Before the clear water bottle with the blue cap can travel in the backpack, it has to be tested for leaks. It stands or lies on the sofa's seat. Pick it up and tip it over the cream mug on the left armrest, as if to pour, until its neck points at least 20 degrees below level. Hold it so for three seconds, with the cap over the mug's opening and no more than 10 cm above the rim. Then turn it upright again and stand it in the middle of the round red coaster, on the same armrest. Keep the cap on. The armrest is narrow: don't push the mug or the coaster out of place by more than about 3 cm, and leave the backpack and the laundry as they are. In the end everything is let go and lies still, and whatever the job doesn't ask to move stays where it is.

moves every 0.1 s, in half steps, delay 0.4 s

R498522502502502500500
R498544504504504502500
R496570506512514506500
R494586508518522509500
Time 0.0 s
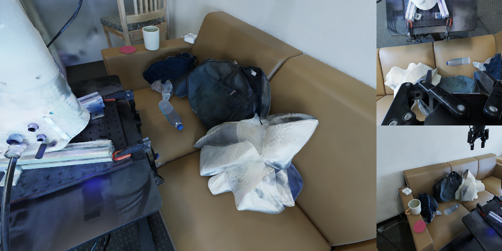C548 R490503401477595480463510592089e417424337

R494594506527532513500
R494596504531540515500
R494594504531542517500
R494594502531542517500
R496592504529538515500
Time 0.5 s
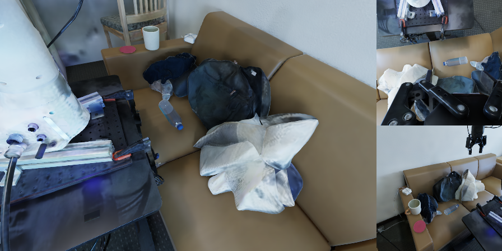C548 R489512402473595486467504594089e417424337

R496592504527536515500
R498592504525534515500
R498592504523534515500
R500594502521532515500
R502596502521532515500
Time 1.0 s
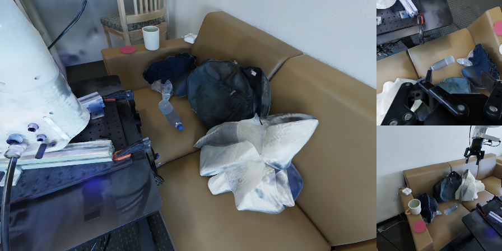C548 R489531403463592511493485599089e420424336

R504594502519530515500
R506594500517528515500
R506596500515528515500
R508594502513528514500
R508596502511528514500
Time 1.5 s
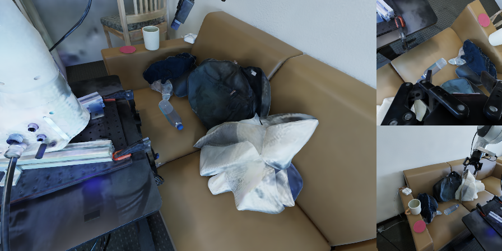C548 R488549403458585531516473595089e427425339

R508598502509526514500
R510596500509526514500
R510600500507524514500
R512600500504524512500
R516598501502524512500
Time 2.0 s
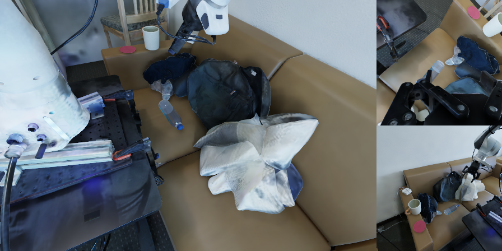C548 R487566403457578545536469588089e440428344

R518600505502524510500
R520602507500524510500
R518602507498524510500
R518604509496524510500
R518604511494524508500
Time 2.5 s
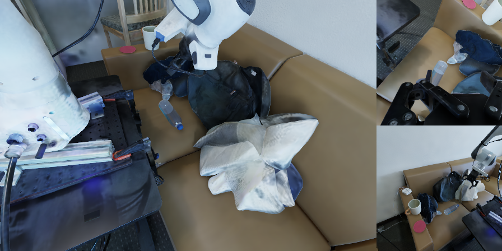C548 R486584402458573553552472581089e454435349

R516602511494522506500
R516604511492522506500
R516606511490524504500
R516606511488524504500
R514606511482524503500
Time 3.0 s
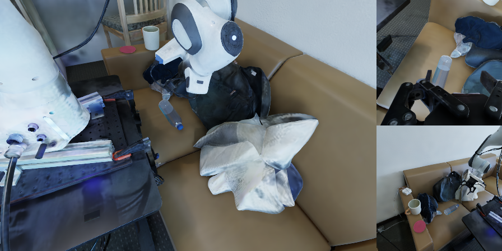C548 R487602402461572557565478573089e467446355

R513608514478524501500
R511606516476524499500
R507602518476522499500
R505592520476520497500
R507582518480516497500
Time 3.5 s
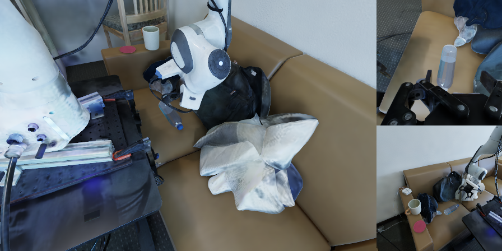C548 R487620402466576555576487564089e477459360

R509568516482514497500
R511556514486512499500
R512540512488512498500
R510534512492510498500
R508528510494508498500
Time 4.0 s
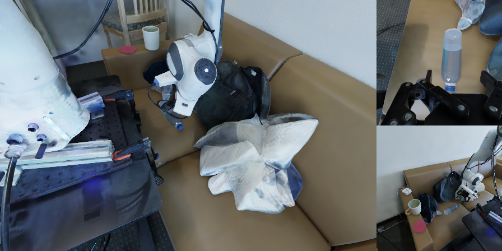C548 R486636404472583548582494557089e481470367

R506526510496506498500
R506526510
R506526512
R504528512
R504522510
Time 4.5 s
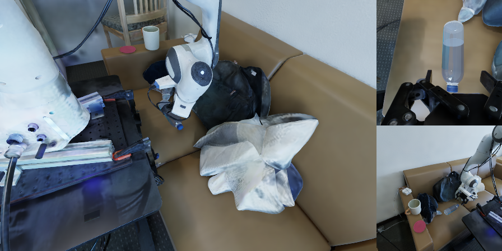C548 R486642405474586545584497554089e482476370

R506516508
R506512506
R508508506
R508506506
R508506504
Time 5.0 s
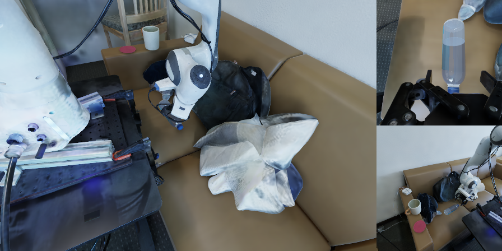C548 R486646406474586545585498553089e482479371

R504504504
R502504502
hold
hold
hold
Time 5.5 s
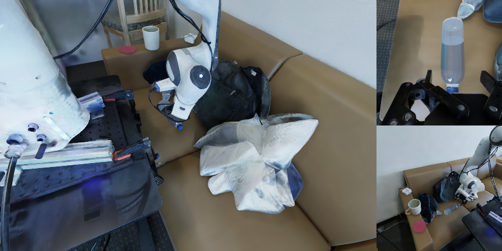C548 R487646406475586544585497553089e482479372

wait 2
R495522516
R487546533
R482560541
R476576547
R478580549496500498500
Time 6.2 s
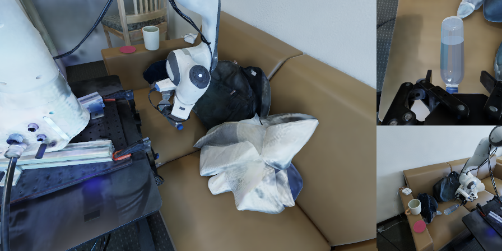C548 R487647407476586544585497553089e482481373

R482576547
R491556534
R495548528
R499540524
R499534522
